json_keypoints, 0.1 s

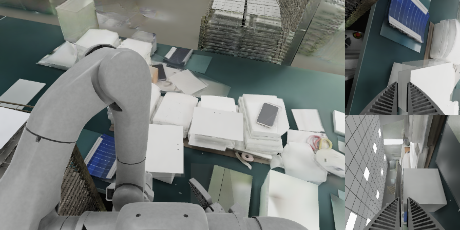R 319 -109 128, 86 52 -1, 0 -1 -100, 13. L 321 72 165, 67 -1 -74, 74 -2 67, 17. Camera -109 -4 982, 67 -3 -74, -1 -100 3
{"right": {"points": [216.1, -171.2, 128.9, 319.0, -109.2, 144.3, 318.9, -109.5, 111.8]}, "left": {"points": [240.6, 73.2, 253.8, 334.8, 71.4, 177.2, 307.3, 72.0, 152.3]}}

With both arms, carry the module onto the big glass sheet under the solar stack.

{"right": {"points": [216.0, -171.4, 128.9, 319.0, -109.5, 144.1, 318.8, -109.7, 112.0]}, "left": {"points": [240.5, 74.3, 253.0, 334.2, 72.1, 175.8, 306.8, 72.7, 151.3]}}
